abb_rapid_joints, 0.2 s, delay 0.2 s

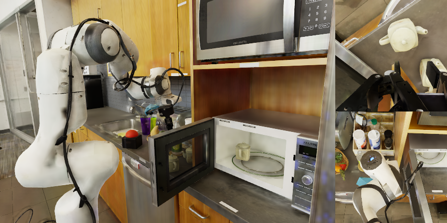R joints 56 0 -42 -123 -11 127 66, 547 100 178, 10 -13 -99, 73 68 -1, 43. Camera -231 -559 504, 74 65 -19, 65 -76 -4
MoveAbsJ [55.9,0.3,-42.5,-123.1,-10.9,127.0,66.4], vmax, fine, tool0;
g_MoveTo 42.8;

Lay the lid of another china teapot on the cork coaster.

MoveAbsJ [55.2,2.3,-43.7,-124.3,-2.1,128.1,56.3], vmax, fine, tool0;
g_MoveTo 43.6;
